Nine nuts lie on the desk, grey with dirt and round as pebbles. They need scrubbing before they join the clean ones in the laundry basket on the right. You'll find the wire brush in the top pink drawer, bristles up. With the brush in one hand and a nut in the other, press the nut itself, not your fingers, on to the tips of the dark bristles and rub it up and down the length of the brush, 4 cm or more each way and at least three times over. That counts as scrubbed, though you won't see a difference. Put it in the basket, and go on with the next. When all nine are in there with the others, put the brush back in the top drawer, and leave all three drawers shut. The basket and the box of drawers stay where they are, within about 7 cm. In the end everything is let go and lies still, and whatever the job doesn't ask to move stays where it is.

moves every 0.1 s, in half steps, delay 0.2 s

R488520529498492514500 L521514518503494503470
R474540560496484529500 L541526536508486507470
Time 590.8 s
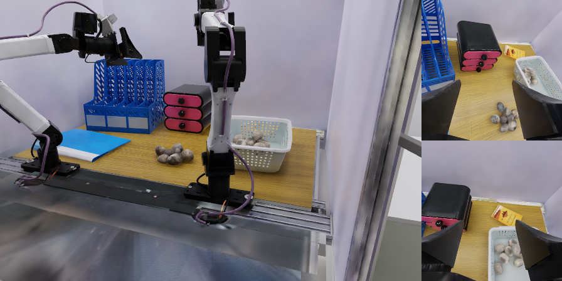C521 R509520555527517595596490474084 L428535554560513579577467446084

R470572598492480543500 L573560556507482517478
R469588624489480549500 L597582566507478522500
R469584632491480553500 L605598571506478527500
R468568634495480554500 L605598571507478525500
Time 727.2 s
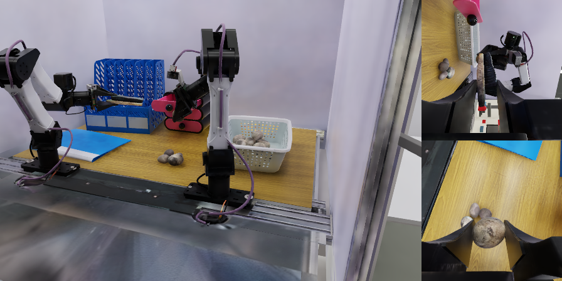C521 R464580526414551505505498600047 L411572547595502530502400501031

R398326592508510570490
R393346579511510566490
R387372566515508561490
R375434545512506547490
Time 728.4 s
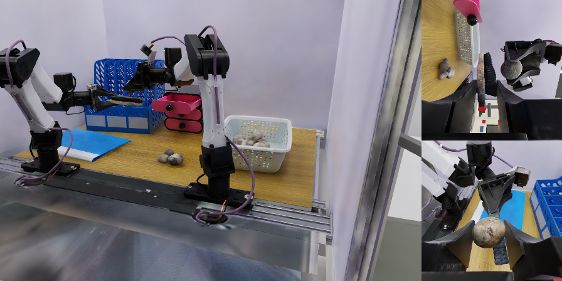C521 R421558542401502511511506599047 L411572547595502530502400501031

R494498516509508505490
R495498517509508505490
R495498517507508504490
R495502514506508502490
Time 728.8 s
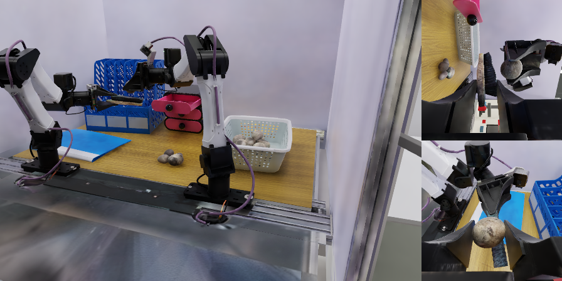C521 R421558542401501512512505599047 L411572547595502530502400501031

R498502509504506501490
R499500504
hold
hold
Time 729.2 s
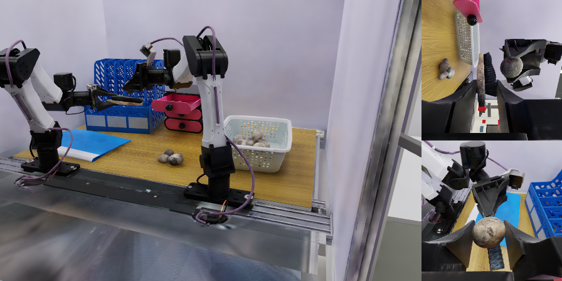C521 R420558544401500515515503599047 L411572547595502530502400501031

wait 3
R482518505498496499490
R464534511494492498490
R454546510493490496490
R454542507493490496490
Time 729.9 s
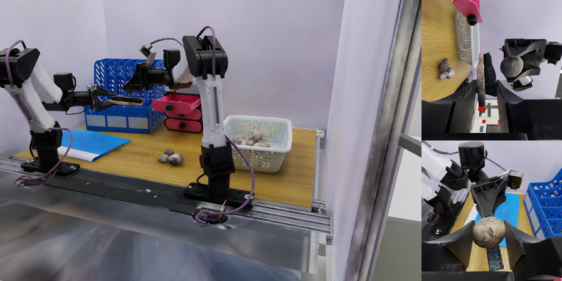C521 R419560545401500515515503599047 L411572547595502530502400501031

R466534497493492496490 L500496497
R470540489490492494490 L501492493
R503544484485498492490 L501492493
R536548481481504491490 L502492491
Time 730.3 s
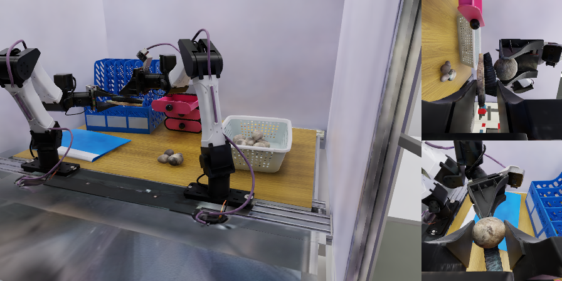C521 R416563547401500513513503599047 L410574548594503533503400502031

R562554480478510489490 L502492491
R587558483474514488490 L501492493
R593560494469518486490 L497492503
R597562505469520486490 L494492510503494500490
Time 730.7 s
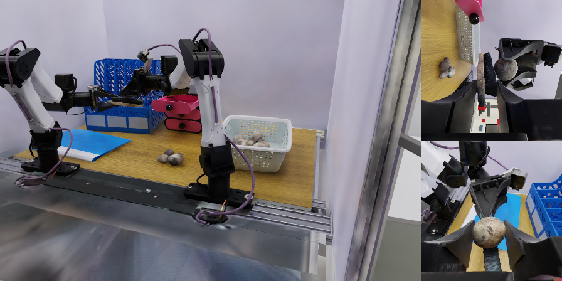C521 R416563545401498513513501599047 L411574546595503530503400503031

R541548504475508489490 L492494512503494500490
R487534499481496491490 L494494510503494500490
R457526497485488492490 L495494509
R449526501487488494490 L498494509
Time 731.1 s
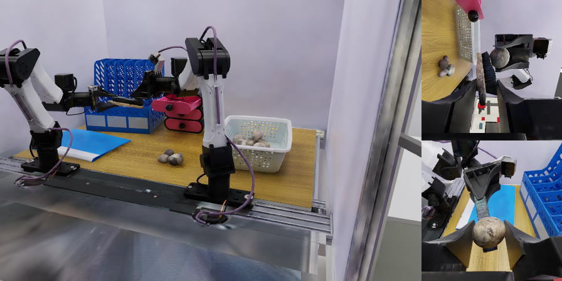C521 R427565545402501521521505598047 L411573546596503528502400503032

R443526492487486494490 L503498503
R435526483487482494490 L507498498
R430526476488480495490 L507498495
R430528476488480495490 L507500495
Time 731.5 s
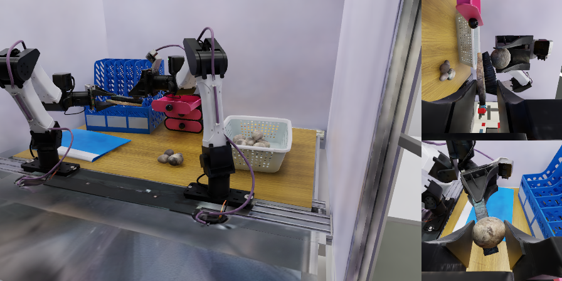C521 R423564548402500520520504598047 L409573548594503533502400502032

R436530476487482494490 L507498495
R438530477487482494490 L505498497
R488540474482492490490 L505498497
R542554473476502487490 L504498498
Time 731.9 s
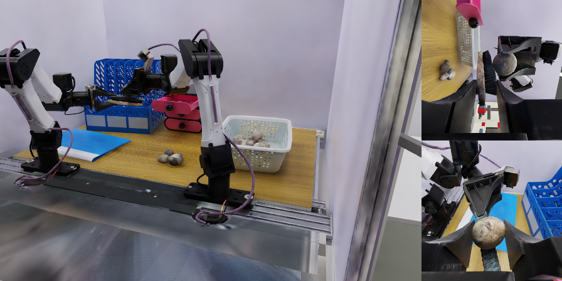C521 R417563548401499516516501599046 L410573548594503533502400502031

R576560474472508486490
R596564478469514486490
R599564493468516485490 L492498512
R595564501469518486490 L491498516500492500490
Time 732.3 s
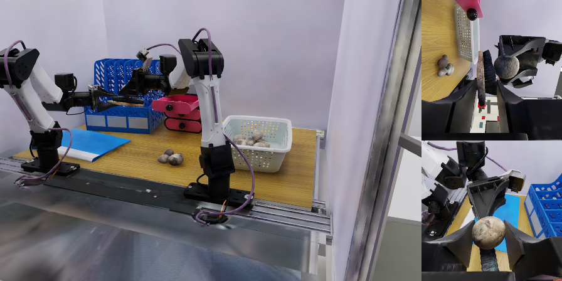C521 R417563545401498515515500599046 L412573545596503527502400502031

R540548500475506489490 L492496515498494499490
R486536498481494491490 L492496512498494499490
R457528497483488493490 L492496512
R450526499485486492490 L494498510
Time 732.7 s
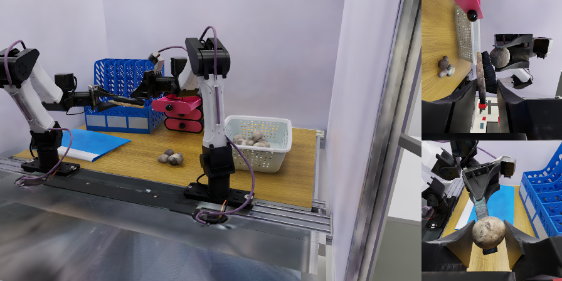C521 R427565545402501522522504598046 L412573545596503528503400502032

R443526490487484494490 L500500503
R438526480487482494490 L504500498
R433526476487480494490 L507500495
R433526476487480494490 L507500495
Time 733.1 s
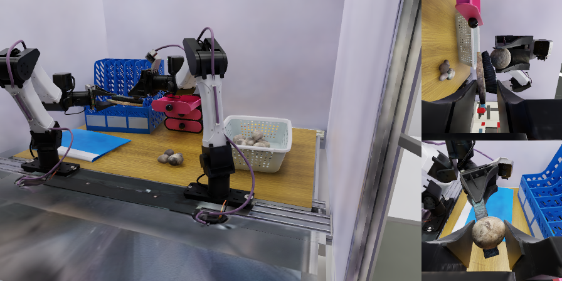C521 R423564548402500521521503598046 L410573548594503533502400502032

R433528476487480494490 L505502494
R437528474487480494490 L505502494
R490540472481490491490 L505502494
R542552470475500489490 L505502494
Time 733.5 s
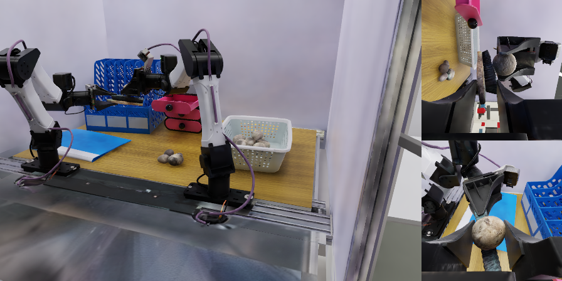C521 R416563549401499516516501599046 L410572548594502533502400502031

R574558470474508488490 L505502494
R595562474469512486490
R596562488468514485490 L493500508
R595560498468516488490 L491498511502492501490
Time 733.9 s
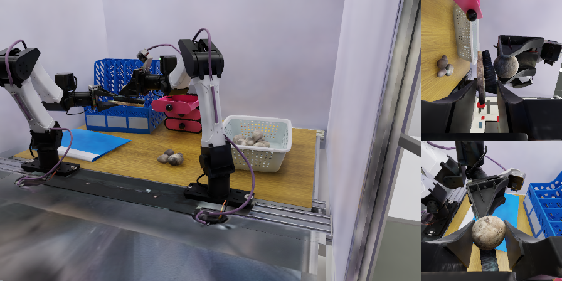C521 R417563545401499516516500599045 L412573545596503527502400503031

R538544499474504490490 L493498508
R486526495483492493490 L497498503
R453514493488486495490 L498500499
R443514495488484495490
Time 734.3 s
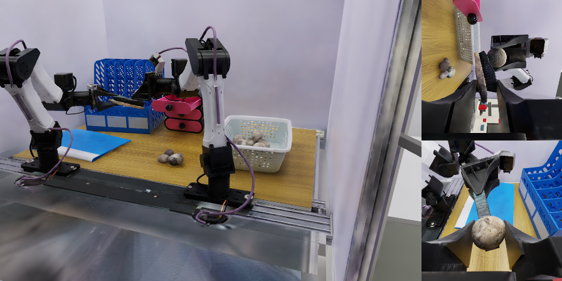C521 R428567546403502523523506597045 L411572547595503530502400501032

R437516484490482496490 L502506494494504500490
R430516476490480496490 L508506491496506499490
R432514475490480496490 L509506489496508499490
R433516476490480496490 L506506490497506500490
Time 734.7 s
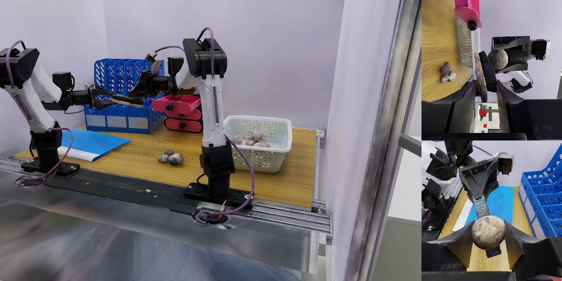C521 R423566548402502520520504598046 L409572548594502534502400500032

R435516477490480496490 L506506490499506502490
R438518477491482495490 L506506490500506500490
R460522479488486495490 L505504491
R483528480487490494490 L505502491
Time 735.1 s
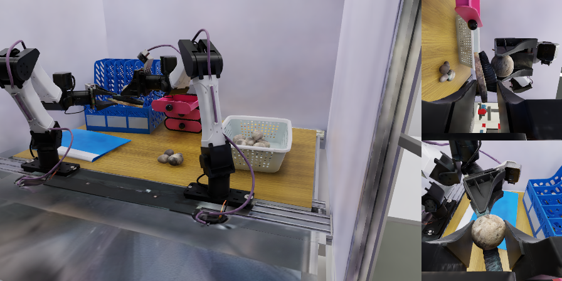C521 R416564548401500515515502599046 L410572548594503533502400502032

R492530482485492492490 L504504493
R492530482485492492490 L504504493
R490530481485492492490 L502504494
R490530481485492492490 L501502493
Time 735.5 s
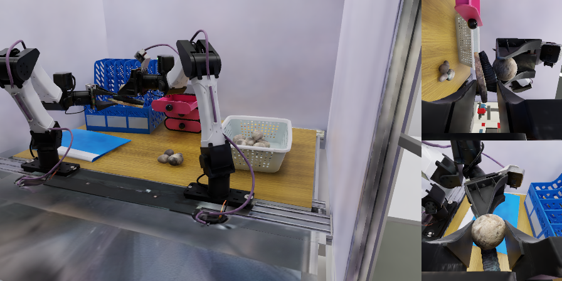C521 R413564548401500514514502599045 L410572548594503533502400502032

R492530482485492492490 L501502493
R492530482485492492490 L501502493
R492530482485492492490 L500502494
R492530482487492494490 L500502494
R492528482487492494490 L500502494
R492528482487492494490 L500502494
R492528482487492494490 L500502494
R492530482485494492490 L500502494
R513512482488498495490 L501502496
R533496481490502496490 L501502496
R561490482491508498490 L501502496
R585484484493514496490
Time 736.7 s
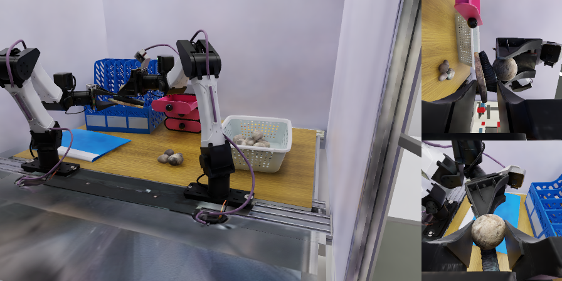C521 R414564548401500513513502599045 L411572548595503531502400502032

R604486493493518496490 L493504508497494500490
R615482502493522496490 L492506512494492500490
R623454499498526496490 L492510512492492501490
R628424490504526495490 L495510509492494501490
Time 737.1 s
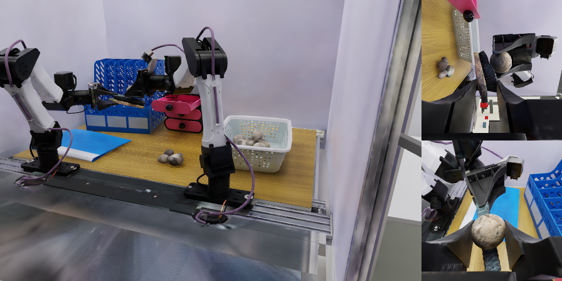C521 R424565545402503519520506598045 L412571546596501527502400498032

R651444473489530485490 L498510506493496502490
R672484462471536475490 L499510504493498502490
R684532451454538468490 L500510503493498502490
R685564447444538464490 L499506502
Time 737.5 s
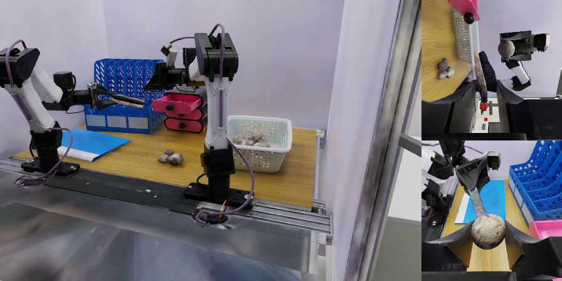C521 R440559546406506532533508594045 L411571546596501529502400499032

R681574445441538464490
R678562446444538464490
R678538451452540464490
R677524453458540463490
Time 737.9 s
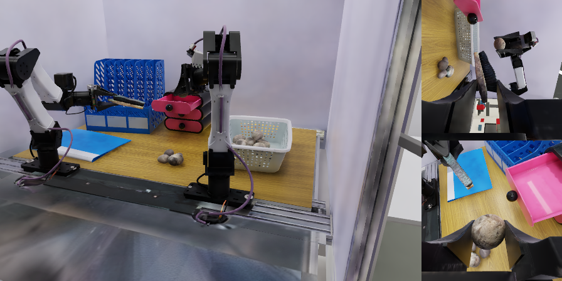C521 R473566541420532550558522578045 L411573547595503530502400503032

R680526455457540465490
R680536458452540464490
R682546460448542465490
R682546460448544465490
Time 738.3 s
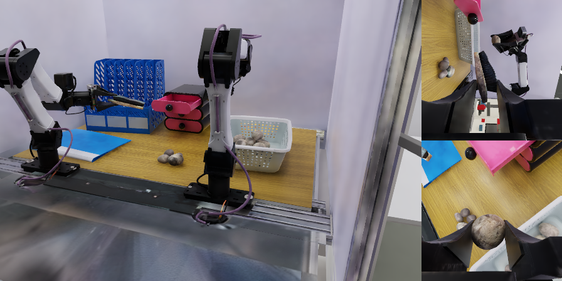C521 R501570538441555559579524557045 L411573546595503530502400503032

R685540462451546465490
R691532467455548463490
R684546478462550461490
R678564485465552461490
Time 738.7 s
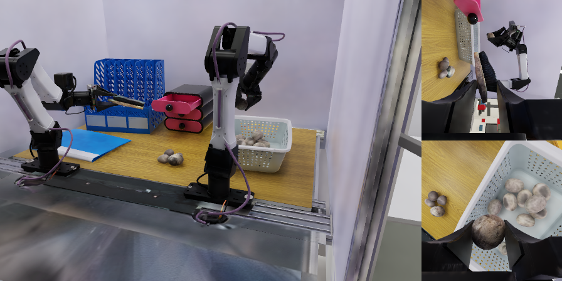C521 R526577536463575554592522533045 L411573546595503530503400503032

R630592491472548465490
R598606506479544469490
R554608505487536475490
R528610501489530482490
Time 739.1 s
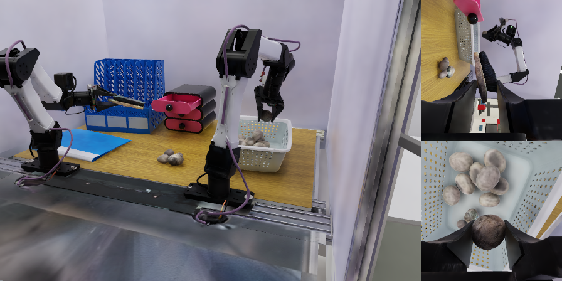C521 R552591533490591541600508505045 L411573546595503530503400503032

R507588498491520489490
R498564499493512496490
R504528501498508496490
R509508502503508497490
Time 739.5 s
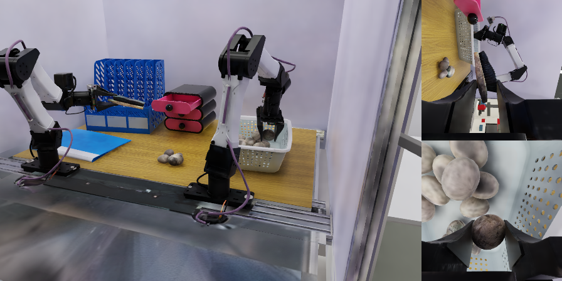C521 R555608531501595532600502493045 L411573546595503530503400503032

R509498502503506497490
R506498502503506500490
R506498502
R506498502
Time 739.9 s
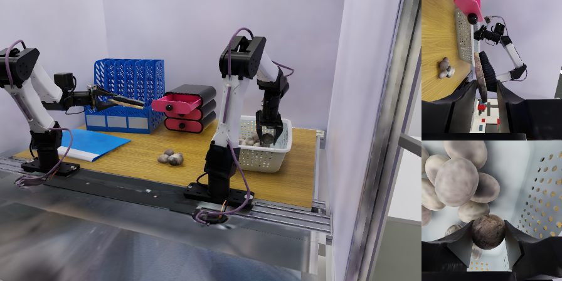C521 R555611531502595531600501492045 L411573546595503530503400503032

R506498502
R506498502
R505498504
R502498504503500497514
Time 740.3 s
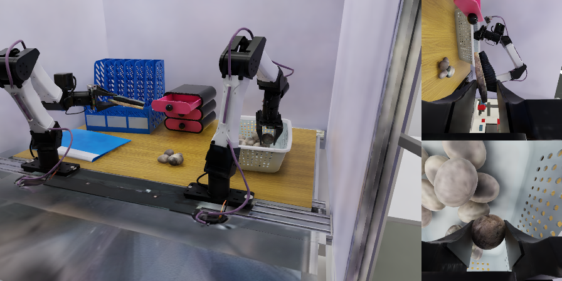C521 R555611531502595531600501491045 L411573546595503530503400503032

R502498504503500497514
R502498504503500497513
hold
hold
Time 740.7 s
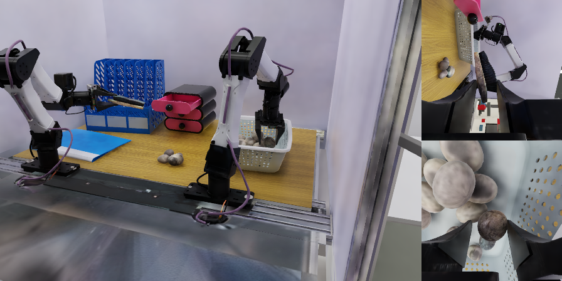C521 R555611531503595532599500490057 L411573546595503530502400502032

hold
hold
R480466483499482513500
R463432470500466524500
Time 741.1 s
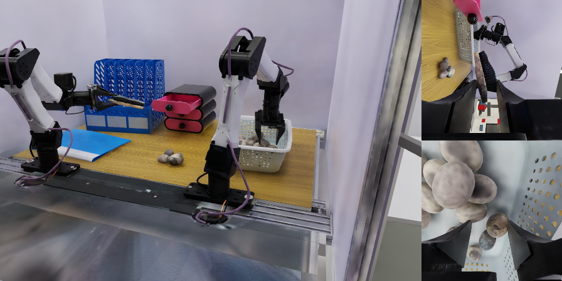C521 R555611532504595532599500490058 L411573546595503530502400502032

R454378470508450533500
R456326475517444536500
R444300491529440533500
R420298494536438532500
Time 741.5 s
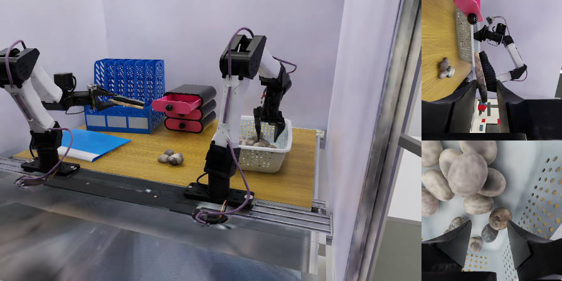C521 R554604531492594533600507501058 L411572546595503530502400502032

R371342499535436530490
R340380504533438529490
R312418506529440531492
R297436511529442531500
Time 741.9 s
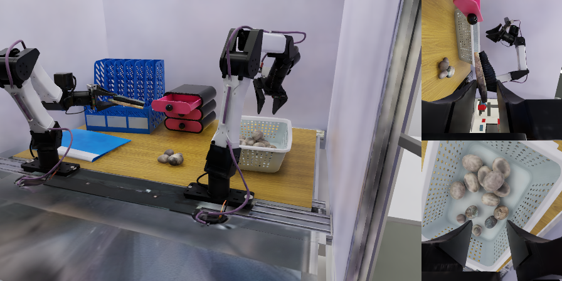C521 R549579534476586545595512527052 L411572547595503530502400502032

R295450504526444531500
R305456505526448531500
R308452510527450529500
R311450513529450531500
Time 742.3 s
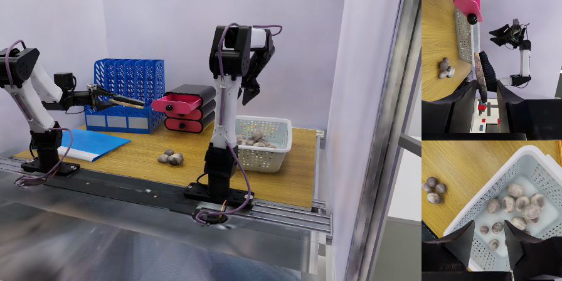C521 R521573538455577545582516555048 L411572547595503530502400502032

R311450510529450531500
R314450510529450531500
R315450508526450531500
R316448507526450531500
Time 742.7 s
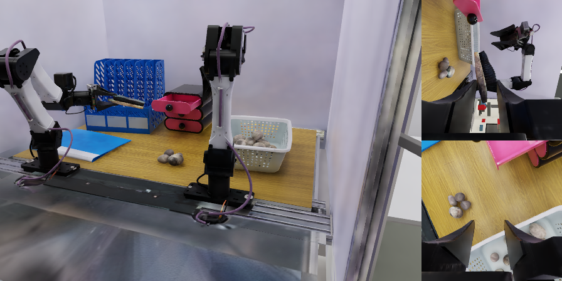C521 R496570541439568540566516574048 L411572547595503530502400502032

R318450505525448530500
R320458505522448530500
R321466508520448528500
R324462510520448528500
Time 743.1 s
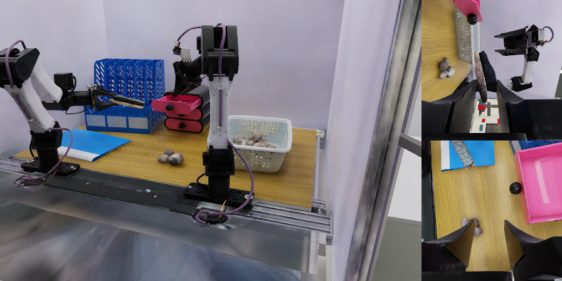C521 R465565542421555529540510591048 L411572547595503530502400502032

R338456509520452526500
R353454507519454524500
R391462503513466519500
R422470498508474515500
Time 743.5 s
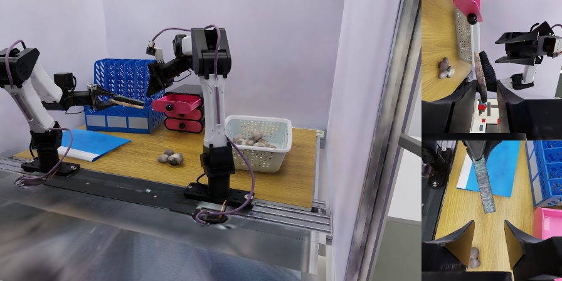C521 R438565544412545512516504599048 L411572547595503530502400502032

R457476494504482511500
R477476493501488508500
R488476492501490508500
R491478489499490507500
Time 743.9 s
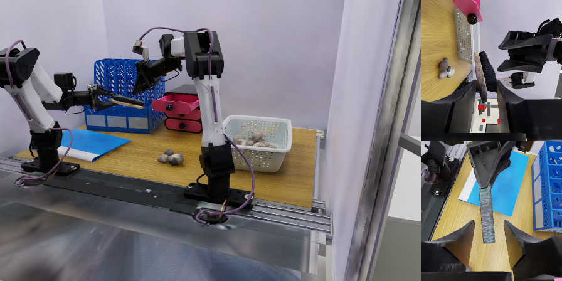C521 R427564546409541505506501600048 L411572547595503530502400502032

R491480489500490506500
R491480489500492506500
R494484489499492504500
R498494487496494502500
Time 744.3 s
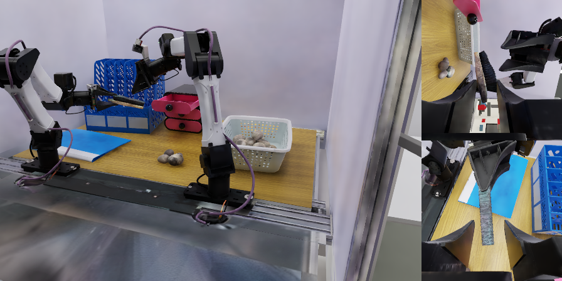C521 R426562546408539504504500600048 L411572547595503530502400502032

R498498490
R500504494
R500506497
R501506498
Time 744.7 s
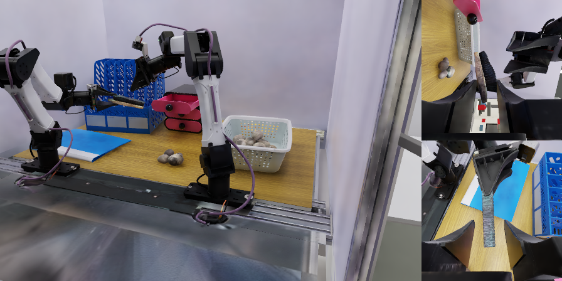C521 R425560545407537502502500600048 L411572547595503530502400502032

hold
hold
hold
R489510509509498511500
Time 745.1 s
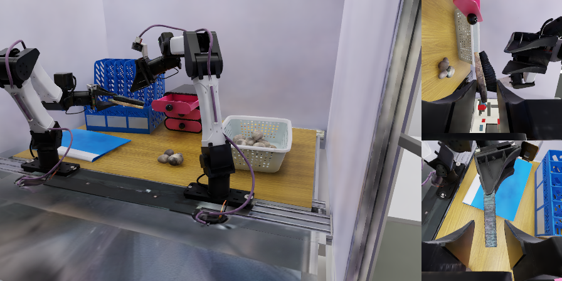C521 R425561544407538500501502600048 L411572547595503530502400502032

R478520516516496522500
R478546510512494526500
R480556501506494524500
R487540497504496520500
R494528495502498513500
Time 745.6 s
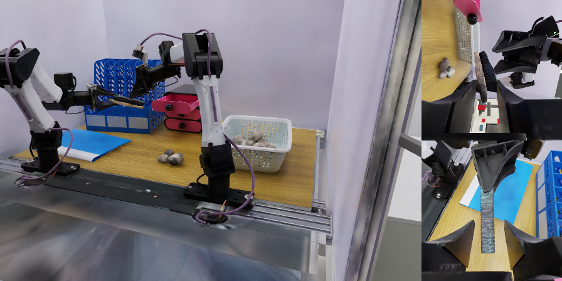C521 R423569545406533499499501600048 L411572547595503530502400502032

R497512497501500508500
hold
hold
hold
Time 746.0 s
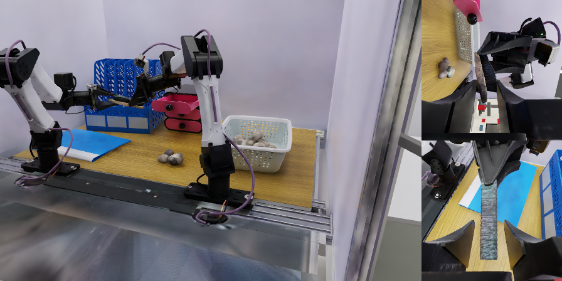C521 R422574544404528498498500600048 L411572547595503530502400502032

R503504497
R503504497
hold
R503496500
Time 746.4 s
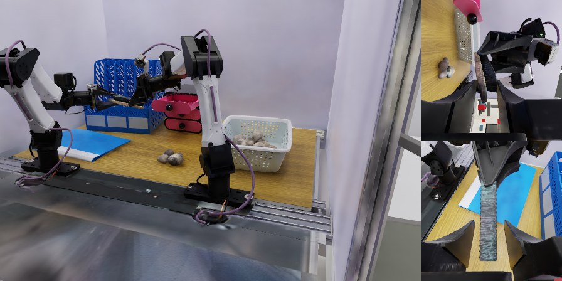C521 R422574544404527498498500600048 L411572547595503530502400502032

R503494500
R503494500
R501494498
R501494498
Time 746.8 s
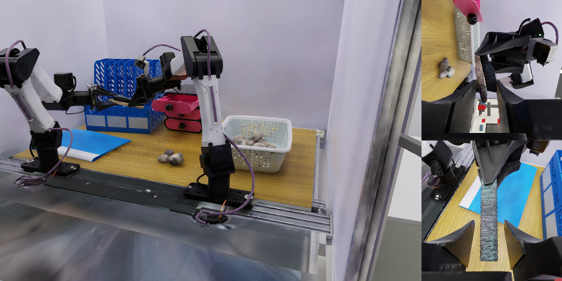C521 R422575544404527498498501600048 L411572547595503530502400502032

R501494498
R501494498
R501494498
R501494498
R501494498
R501496498
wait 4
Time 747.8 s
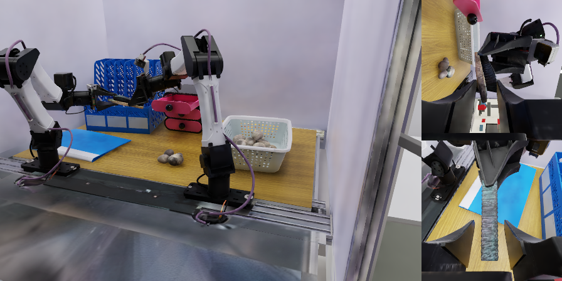C521 R422574544404526498498500600048 L411572547595503530502400502032

R500502500500500500460
R500502500500500500460
R500502500500500500464
R500502500500500500477
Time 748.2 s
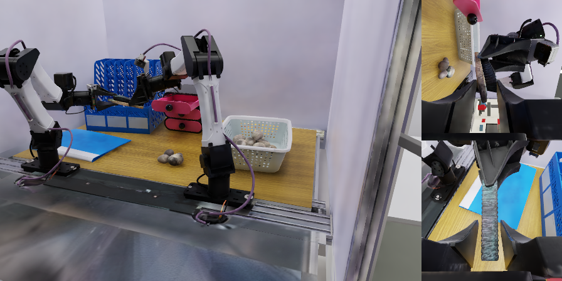C521 R422574544404526498498500600030 L411572546595503530502400502032

R500502500500500500477
R500502500500500500477
L500500500500500500533
L500500500500500500533
L500500500500500500531
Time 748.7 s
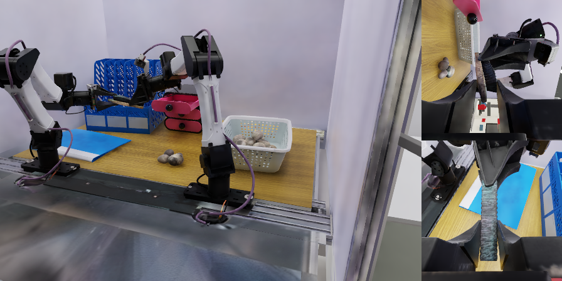C521 R422574544404526498498500600024 L411572546596503529502400502032

hold
R497496503
R499496502
R499496502
